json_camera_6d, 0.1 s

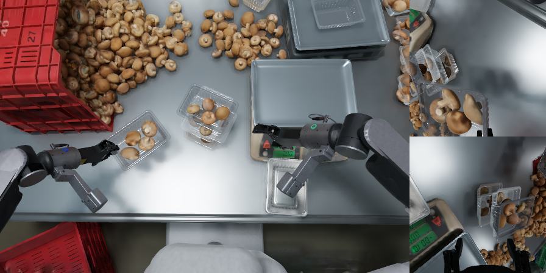R 168 2 806, -49 -1 87, -75 -49 -43, 70. L -266 40 879, 48 -10 87, -64 64 42, 7. Camera 1037, -3 -27 -96
{"right": {"position": [0.168, 0.002, 0.806], "rotation": [-0.436, 0.869, -0.233, -0.755, -0.494, -0.431], "gripper": 0.070}, "left": {"position": [-0.266, 0.040, 0.879], "rotation": [0.604, 0.759, -0.241, -0.638, 0.642, 0.424], "gripper": 0.007}}

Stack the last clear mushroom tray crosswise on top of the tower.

{"right": {"position": [0.173, 0.004, 0.802], "rotation": [-0.437, 0.870, -0.229, -0.756, -0.493, -0.431], "gripper": 0.070}, "left": {"position": [-0.235, 0.026, 0.865], "rotation": [0.618, 0.751, -0.231, -0.629, 0.649, 0.427], "gripper": 0.005}}
